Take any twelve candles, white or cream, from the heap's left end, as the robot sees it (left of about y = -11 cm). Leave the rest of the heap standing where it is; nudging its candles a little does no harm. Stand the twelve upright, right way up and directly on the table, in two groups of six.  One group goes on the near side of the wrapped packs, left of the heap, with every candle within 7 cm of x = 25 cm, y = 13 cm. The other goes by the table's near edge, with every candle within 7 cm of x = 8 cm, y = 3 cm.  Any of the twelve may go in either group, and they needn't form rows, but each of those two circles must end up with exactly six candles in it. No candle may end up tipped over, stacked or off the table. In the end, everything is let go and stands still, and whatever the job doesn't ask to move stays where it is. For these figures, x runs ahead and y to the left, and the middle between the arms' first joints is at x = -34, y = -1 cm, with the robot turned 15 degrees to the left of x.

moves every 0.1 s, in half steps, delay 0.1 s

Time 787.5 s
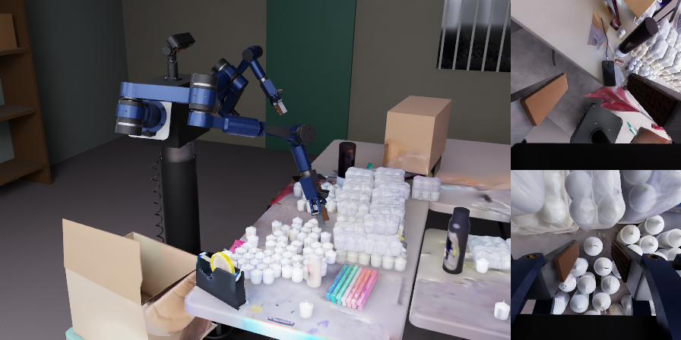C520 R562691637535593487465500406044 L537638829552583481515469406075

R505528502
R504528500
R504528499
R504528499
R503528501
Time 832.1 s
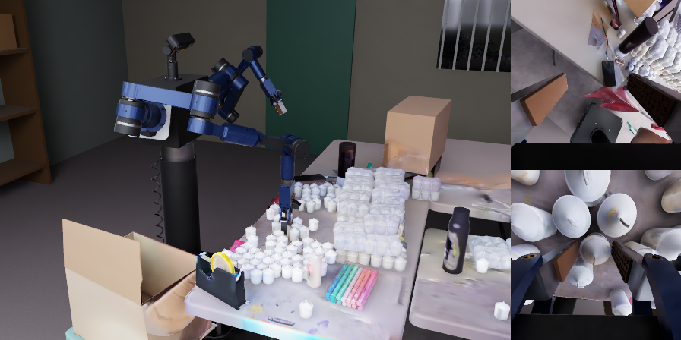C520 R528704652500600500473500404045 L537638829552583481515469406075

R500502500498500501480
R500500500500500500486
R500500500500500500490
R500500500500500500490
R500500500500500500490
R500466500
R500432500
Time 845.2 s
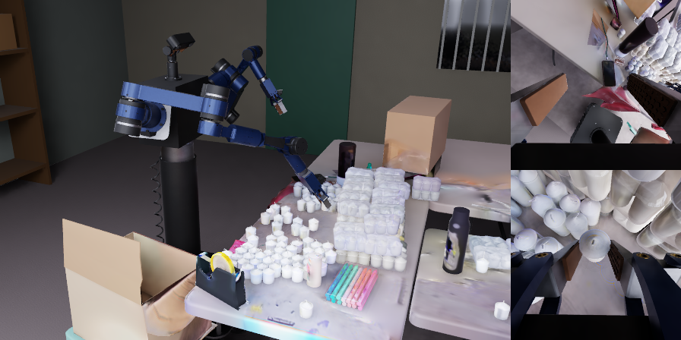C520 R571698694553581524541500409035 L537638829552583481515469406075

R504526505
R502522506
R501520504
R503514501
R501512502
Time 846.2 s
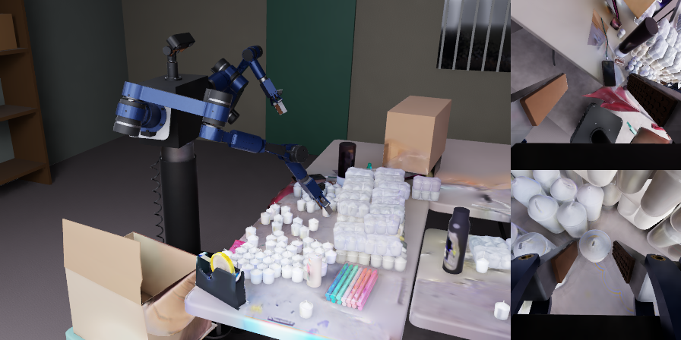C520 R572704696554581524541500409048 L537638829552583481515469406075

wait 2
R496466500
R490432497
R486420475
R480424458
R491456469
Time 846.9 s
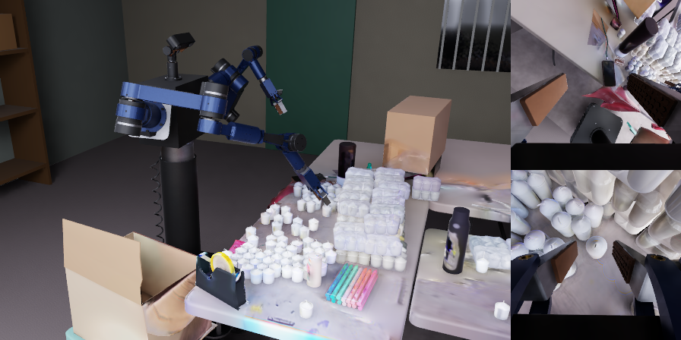C520 R568690693553581524542500409048 L537638829552583481515469406075

R500486489
hold
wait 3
R497502491
R484506470501508502500
R471512445499516503500
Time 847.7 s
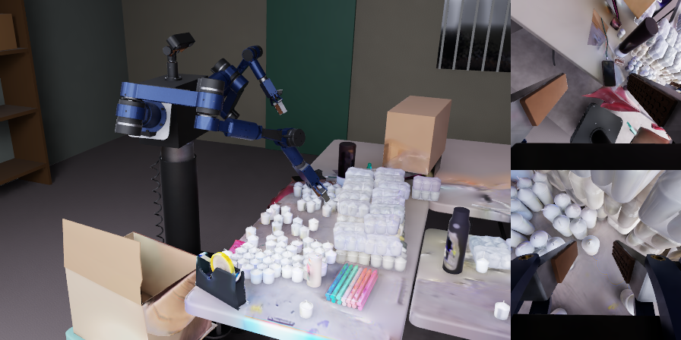C520 R567688689554581523539501408048 L537638829552583481515469406075

R464512426498518501500
R457510418498520501500
R453506415500522500500
R459502424501520497500
R467500440499516498500
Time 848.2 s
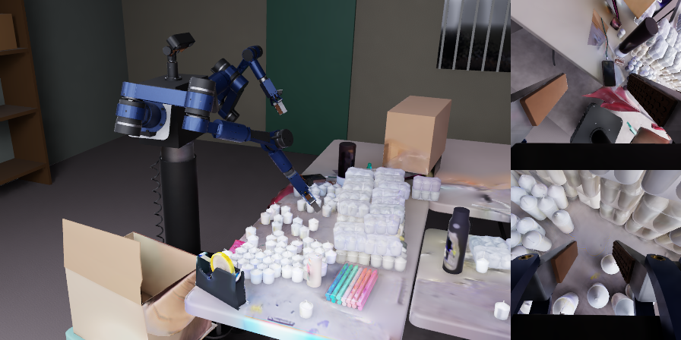C520 R556691669557581513520501402048 L537638829552583481515469406075

R478500463499508498500
R491500486
R498500494
hold
hold
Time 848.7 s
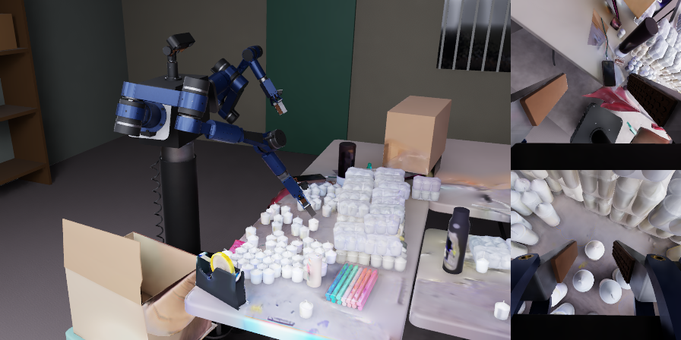C520 R553691664558581510517500401048 L537638829552583481515469406075

hold
R503510503
R508522504
R508526499
R505526502
R505528502
R505528502
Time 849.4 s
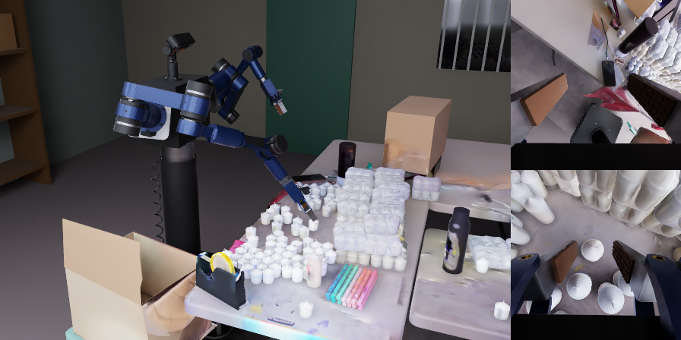C520 R555697664558581509516500401048 L537638829552583481515469406075

R504526500
R504526500
R503524501
R501520502
R501512502
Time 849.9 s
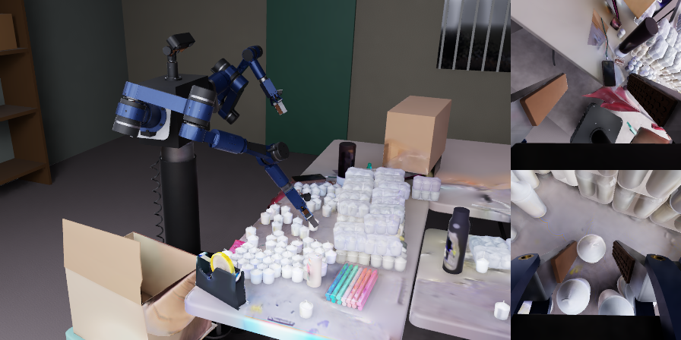C520 R556703664558581509516500401048 L537638829552583481515469406075

R503508501
R500504500500500500477
R500502500500500500477
R500500500500500500485
R500500500500500500493
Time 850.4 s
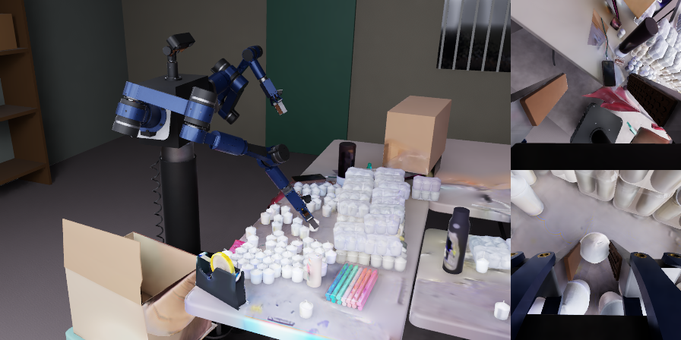C520 R556704664558581509516500401033 L537638829552583481515469406075

R500500500500500500493
R500500500500500500493
R503466501
R506432504
R527420520
R545422535
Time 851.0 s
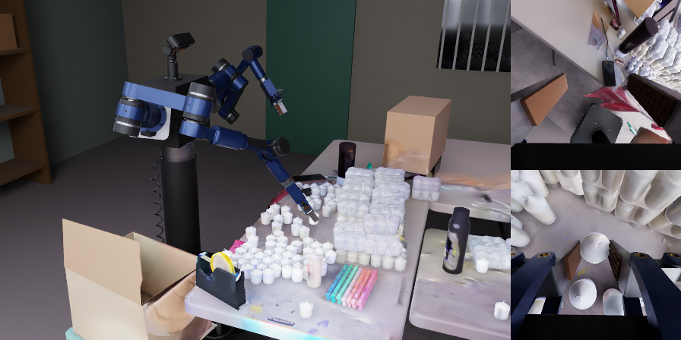C520 R558693665558581510516500401033 L537638829552583481515469406075

R529454527
R506488511
R500500500
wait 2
R516502513500504500490
R550502543500510500490
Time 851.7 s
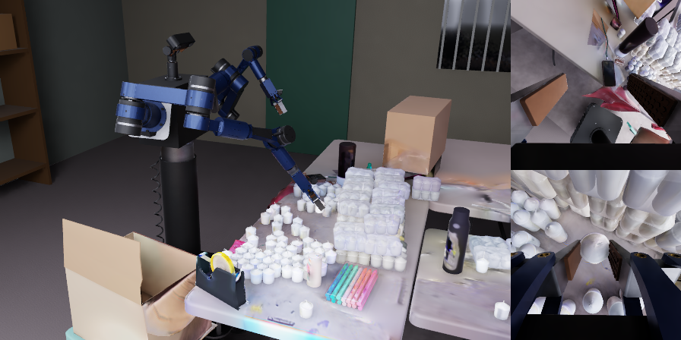C520 R563688669558581509515500401033 L537638829552583481515469406075

R568500573500514500490
R551498568500510500490
R518498538
R500500513
hold
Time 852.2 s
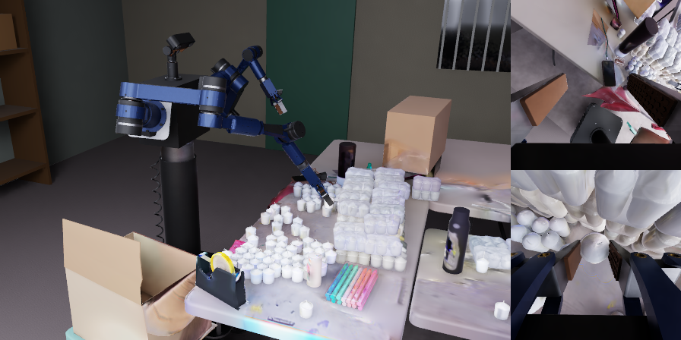C520 R573688682558581505509500400033 L537638829552583481515469406075

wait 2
R504510500
R507522502
R508526504
R504526505
R506526504
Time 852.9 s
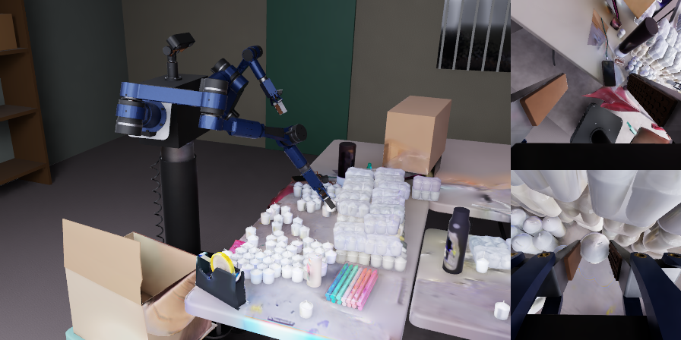C520 R575692681558581504507500400033 L537638829552583481515469406075

R506526504
R506528504
R506528504
R506526504
R506526504
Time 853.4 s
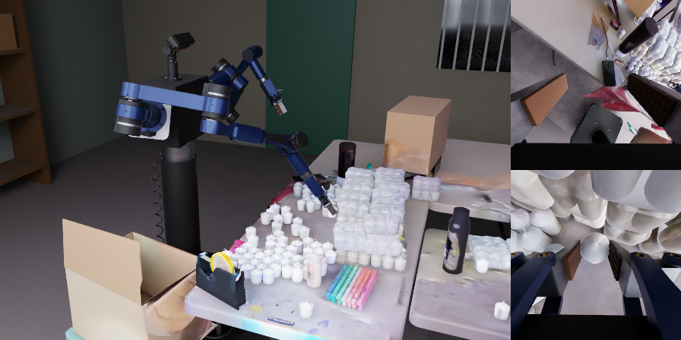C520 R576699681558581504508500400033 L537638829552583481515469406075

R503524503
R503520503
R503514501
R501510502
R501506502500500500514
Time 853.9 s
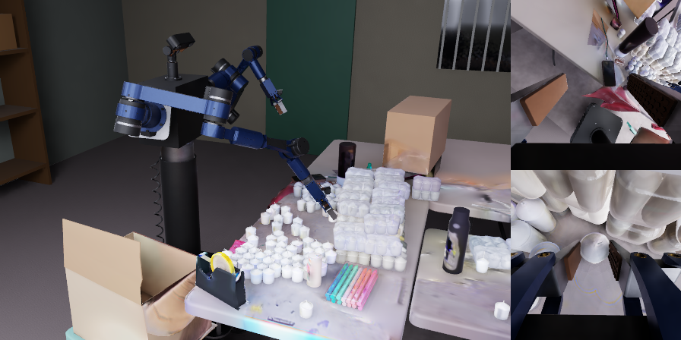C520 R577703682558581504507500400033 L537638829552583481515469406075

R500502500500500500512
R500500500500500500509
hold
hold
hold
R494466500
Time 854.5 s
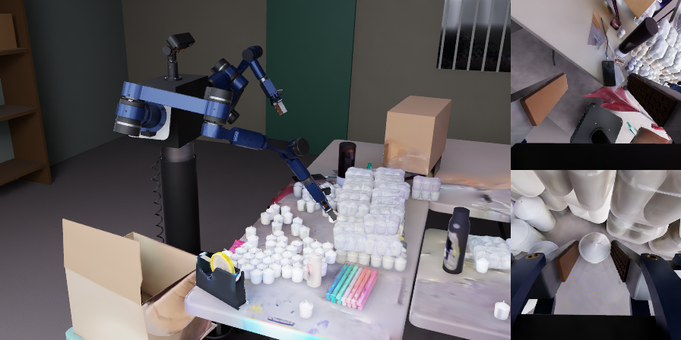C520 R577704682558581504507500400043 L537638829552583481515469406075

R489432500
R477416489500500500506
R463414482500500500506
R477448485501500497505
R497484493
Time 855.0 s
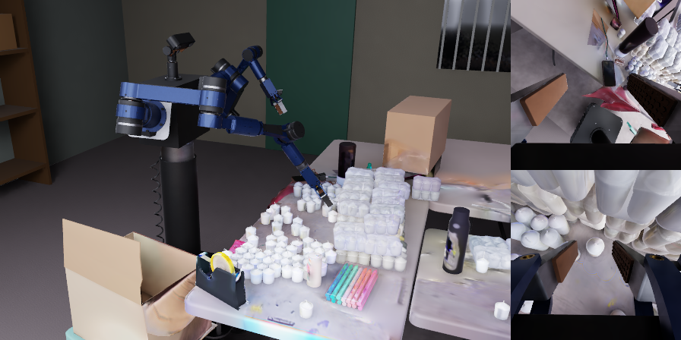C520 R571687680559581505508500400047 L537638829552583481515469406075

hold
hold
hold
R491502493499498503500
R464508473496492508500
R432516449494482513500
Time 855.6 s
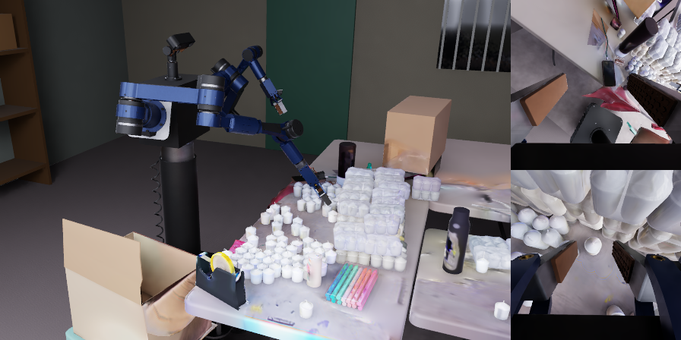C520 R568687679557582506512500401047 L537638829552583481515469406075

R401518430494476517500
R373516423494472519500
R358512427494468519500
R352508435496470517500
R362502451499474513500
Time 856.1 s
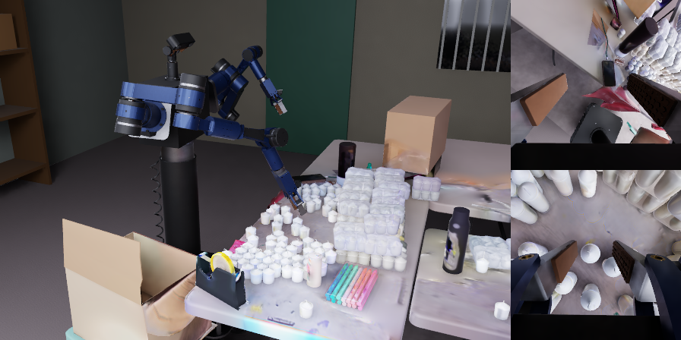C520 R538691664541590514537498407047 L537638829552583481515469406075

R387498467500478511500
R430498479500488506500
R475498490
R495500498
hold
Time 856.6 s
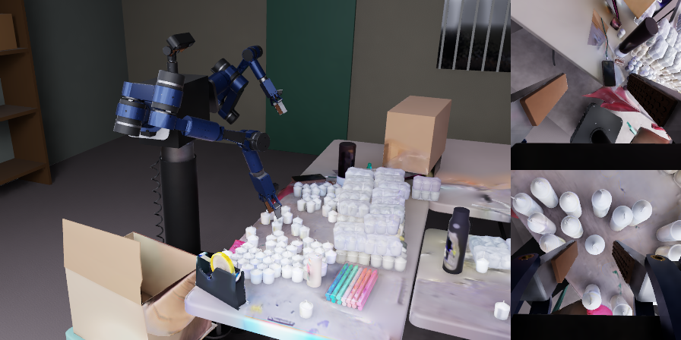C520 R518691658533592519549500413047 L537638829552583481515469406075

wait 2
R504510500
R507520502
R505526502
R504528505
R505526502
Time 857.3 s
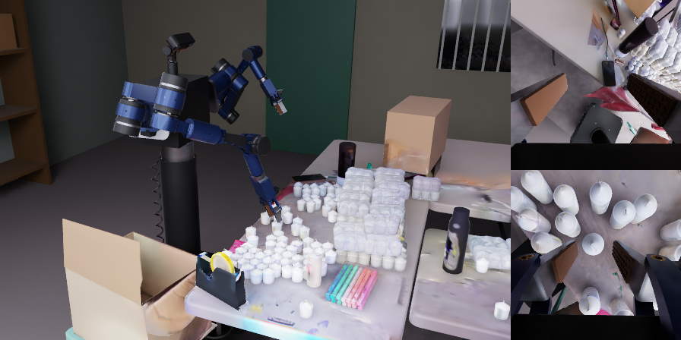C520 R519696658533593518549500413047 L537638829552583481515469406075

R505526502
R503526503
R503526503
R503522503
R501520502
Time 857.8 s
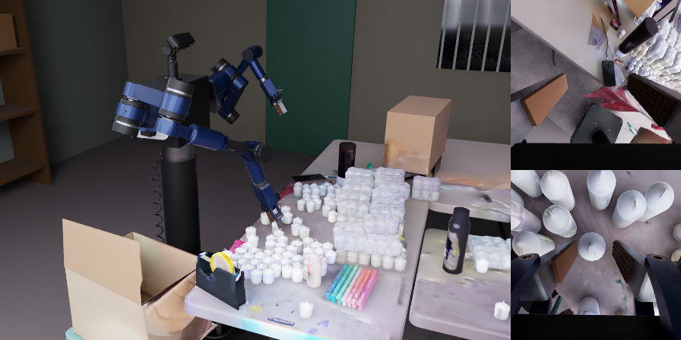C520 R520702658533593518549500413047 L537638829552583481515469406075

R501514502
R500508500
R500504500501500502478
R500502500501500502478
R500500500500500500484
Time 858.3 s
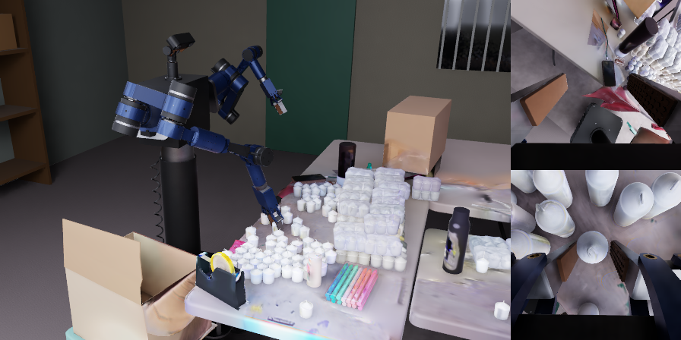C520 R521704658532593519549500413038 L537638829552583481515469406075

R500500500498500501492
R500500500500500500492
R501500502500500500492
R502466499
R507432502
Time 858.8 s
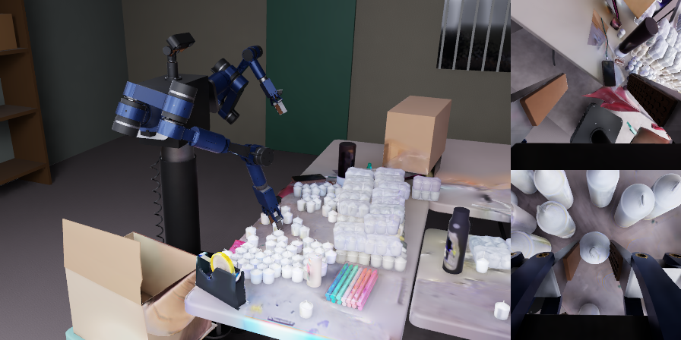C520 R521703659532593519549501413034 L537638829552583481515469406075

R534416506
R557412511
R538448509
R512484504
R500500500
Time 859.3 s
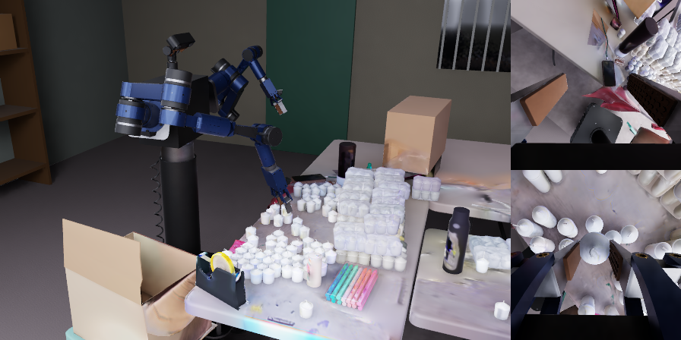C520 R529686660533593518549500413034 L537638829552583481515469406075

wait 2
R509500501
R528502500500506500490
R554504501500514500490
R573506507500520500490
R587506515498524501490
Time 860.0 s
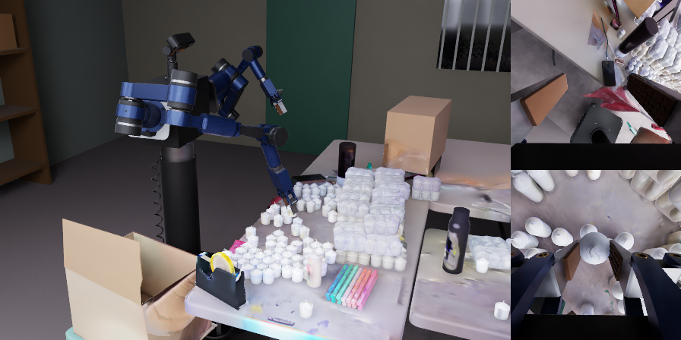C520 R538688660534593515540501408034 L537638829552583481515469406075

R591506520498526501490
R589504527500526500490
R581502529499526498490
R569500530501526497490
R555500528502522499490
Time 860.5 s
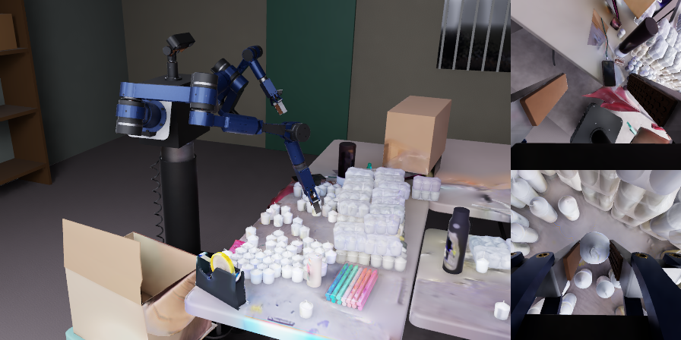C520 R561688665537593506515500401034 L537638829552583481515469406075

R539500524500516500490
R521500518500508500490
R507500508
hold
hold
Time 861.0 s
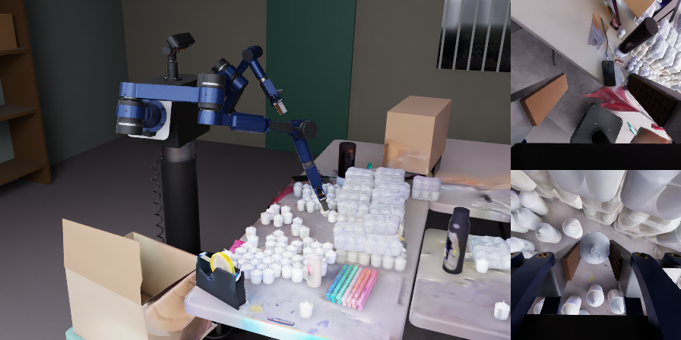C520 R566688669537593504508501400034 L537638829552583481515469406075

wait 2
R503510501
R506522500
R507526502
R505526502
R507526502
